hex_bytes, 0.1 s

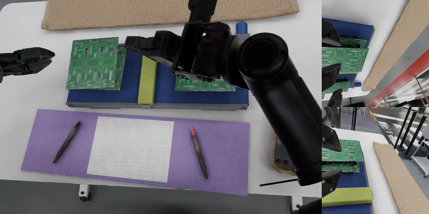R -165 602 384, -71 56 44, 62 79 0, 36. L -388 608 382, 71 56 41, 62 -78 0, 37. Camera 752, -16 92 35, 99 17 0

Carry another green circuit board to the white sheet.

7E67EC8398008008009D98017DD8008008008009C8
